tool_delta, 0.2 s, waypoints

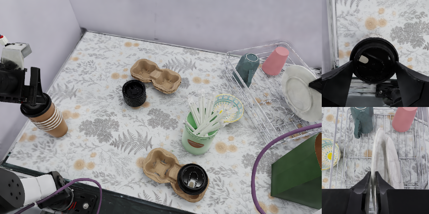R 465 526 407, -32 50 80, 94 8 33, 5. L -386 539 360, 12 85 52, 99 -5 -14, 70. Camera 750, 0 85 52, 100 0 0

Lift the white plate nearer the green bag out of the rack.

R546486476502511493495 L526504450501501501498
